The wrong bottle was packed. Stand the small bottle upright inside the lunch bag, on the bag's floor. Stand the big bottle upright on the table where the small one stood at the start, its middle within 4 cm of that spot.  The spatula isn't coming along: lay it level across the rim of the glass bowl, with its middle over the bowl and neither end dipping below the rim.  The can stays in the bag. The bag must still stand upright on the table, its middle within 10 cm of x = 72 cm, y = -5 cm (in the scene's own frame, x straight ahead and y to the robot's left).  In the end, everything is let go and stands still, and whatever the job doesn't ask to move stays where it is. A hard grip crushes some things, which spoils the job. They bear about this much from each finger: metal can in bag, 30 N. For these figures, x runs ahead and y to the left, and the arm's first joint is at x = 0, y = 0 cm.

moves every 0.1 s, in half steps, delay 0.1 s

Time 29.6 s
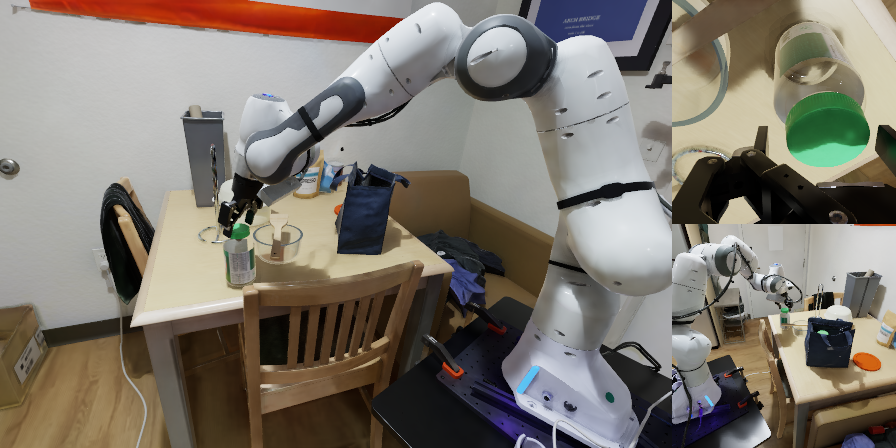C524 R441597445472595512460500408080e561492393

R598382534500512500500
R631394562500520500500
R651408579497524500500
R662420586497526500494
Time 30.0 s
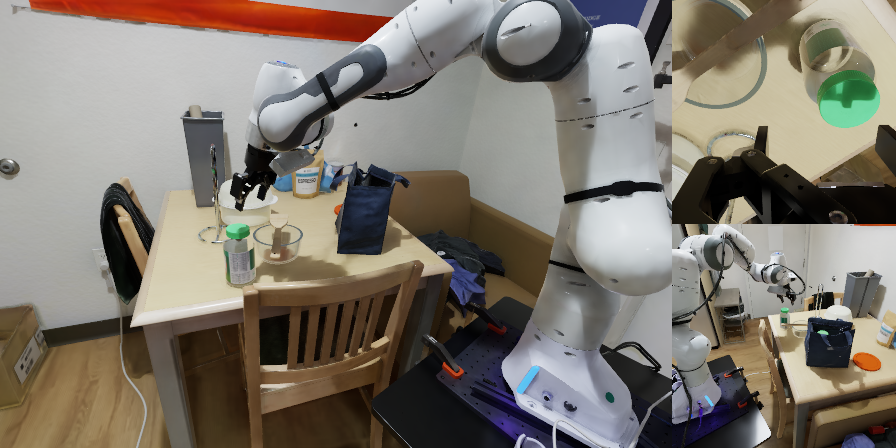C524 R451581452473595515454501411080e569485391

R663424588497526500494
R659428583497526500492
R657432580497526500500
R654446579498524501500
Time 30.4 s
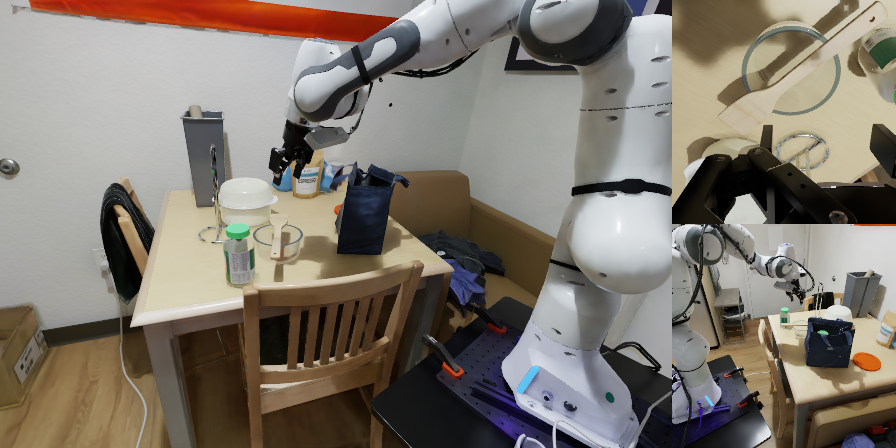C524 R472569470476595518441501419072e581478390

R654458579498524501500
R657480580498522501500
R658496581498520501500
R658512581498518501500
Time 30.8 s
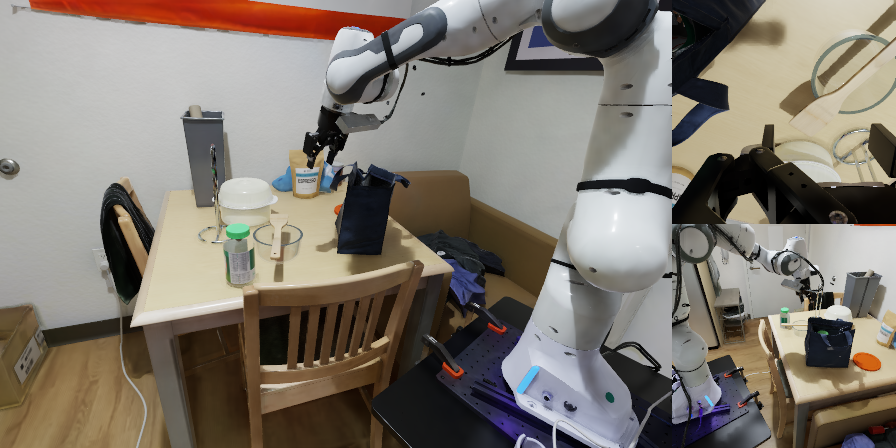C524 R494563486479596521430501429071e590475390

R658522581498518501500
R646526575500516503500
R633526571500516503500
R597520550499510506500
